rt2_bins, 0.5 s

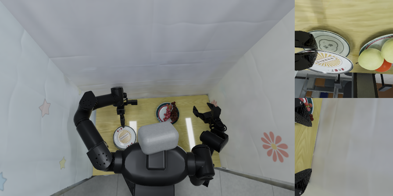R 380 -340 244, 80 21 -57, 26 -97 1, 92. L 227 218 89, -79 -11 -60, -60 -7 80, 4. Camera 57 45 1373, 30 0 -95, 3 -100 1

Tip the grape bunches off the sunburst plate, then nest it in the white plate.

0 128 128 128 128 128 128 0 124 132 102 129 127 123 255
